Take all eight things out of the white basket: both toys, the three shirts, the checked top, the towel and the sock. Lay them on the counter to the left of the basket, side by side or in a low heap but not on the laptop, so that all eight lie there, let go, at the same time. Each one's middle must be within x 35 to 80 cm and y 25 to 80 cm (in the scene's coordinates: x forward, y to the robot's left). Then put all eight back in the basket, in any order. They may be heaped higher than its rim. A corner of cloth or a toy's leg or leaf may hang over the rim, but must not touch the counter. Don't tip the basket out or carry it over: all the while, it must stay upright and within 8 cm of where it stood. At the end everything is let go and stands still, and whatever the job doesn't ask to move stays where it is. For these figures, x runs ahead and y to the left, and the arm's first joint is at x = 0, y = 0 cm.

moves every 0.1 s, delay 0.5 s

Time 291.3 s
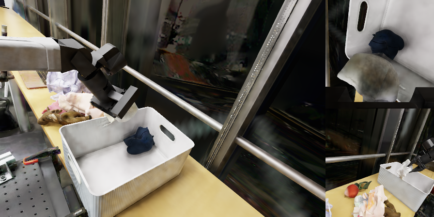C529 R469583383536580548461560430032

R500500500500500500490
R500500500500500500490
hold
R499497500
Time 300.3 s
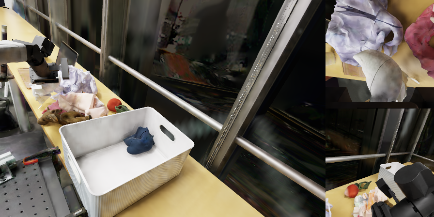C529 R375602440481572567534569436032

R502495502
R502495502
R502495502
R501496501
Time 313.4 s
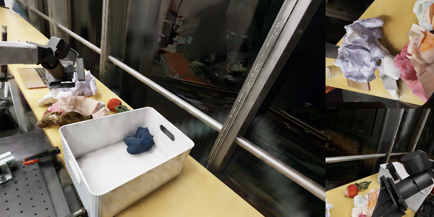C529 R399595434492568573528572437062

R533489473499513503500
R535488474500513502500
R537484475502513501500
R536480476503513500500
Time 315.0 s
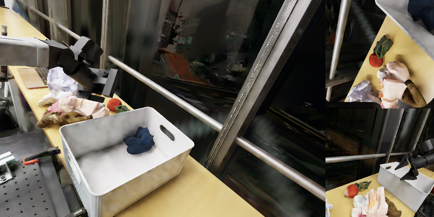C529 R451583406529567568491573433068

R537483482505512499500
R539487484505512498500
R540490488504512498500
R539503495503510499500
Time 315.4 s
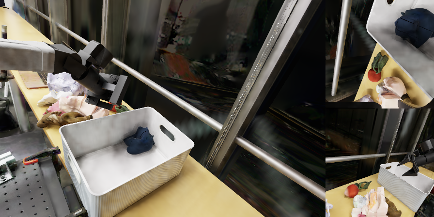C529 R464583398538567564482573434068

R537517502502508500500
R534528505501507501500
R528535509501505502500
R524532511501504501500
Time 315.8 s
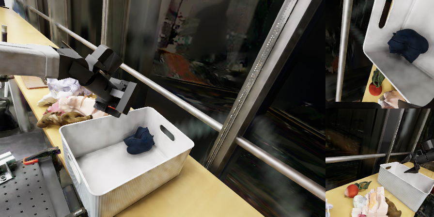C529 R476582390546566560474574438068

R521523512502503500500
R518515512503502499500
R516509511503502498500
R515505510503502498500
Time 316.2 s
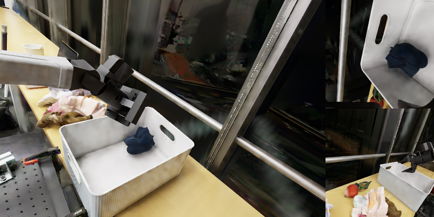C529 R486588389551566556470574440068

R514503509503502498500
R513503509503502499500
R511503507503502499500
R510504506
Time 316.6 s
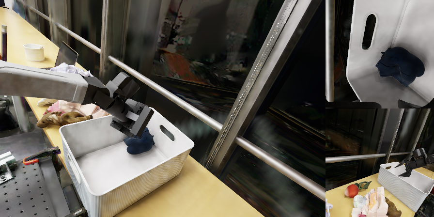C529 R491600391550568554467572439068

R509504506
R509506506
R508506506
R507505505
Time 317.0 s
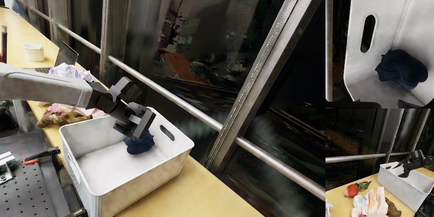C529 R494603392551567554467573440068

R506501504
R505496504
R505495504
R505495504
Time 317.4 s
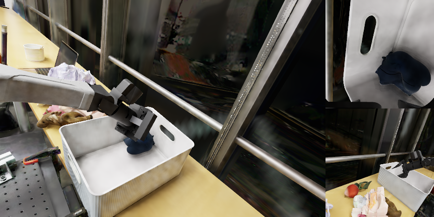C529 R495604393552566555468574441068

R505496503
R503500502
R501503500
R500503499
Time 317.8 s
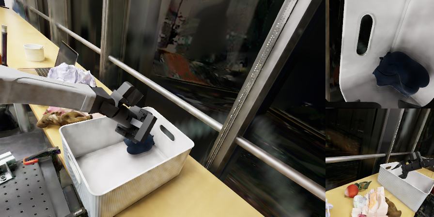C529 R495606393551566554467574441068

R499502499
R499501499
hold
R505511505499501502494
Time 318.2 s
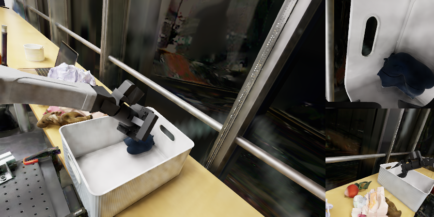C529 R496604394553565555467575443068

R511520511499501503494
R514528515499502503495
R510533512498501504500
R506530509498501505500
R502516507499500503500
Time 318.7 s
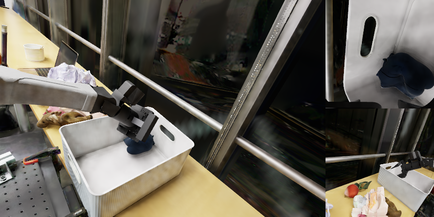C529 R497605395553565555467575443062

R501509507
R500511506
R502514507
R500516507
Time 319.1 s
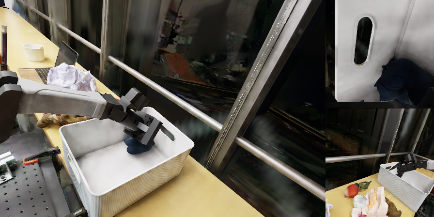C529 R502614399552566554464574443058

R499518506
R499520505498500503500
R499523504498500503500
R498525504497500504500
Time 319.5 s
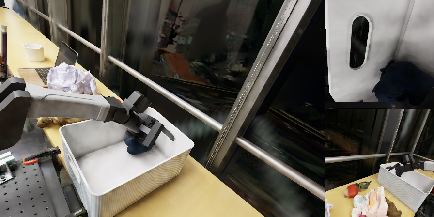C529 R504615401553565554464575444057

R497526503497499504500
R496525501496499504500
R493526499496499504500
R492526499495499505460
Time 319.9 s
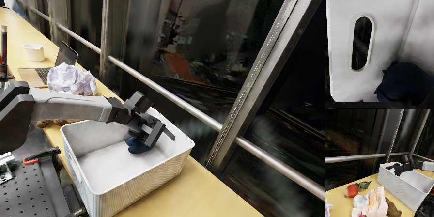C529 R506614402554564555465576446057

R492526499495499505460
R492524499496499504460
R493517498497499503479
R494513498497499503491
